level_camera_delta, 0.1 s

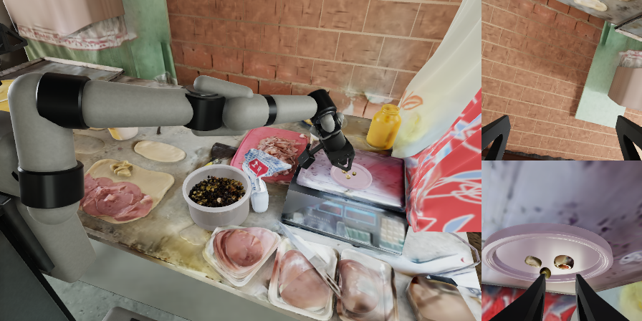R 302 530 669, 51 86 6, -12 0 99, 25. L -612 238 807, 26 35 90, -94 29 16, 89. Camera 681, 0 61 79, 100 0 0

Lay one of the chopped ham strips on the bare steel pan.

R496466501499500501501
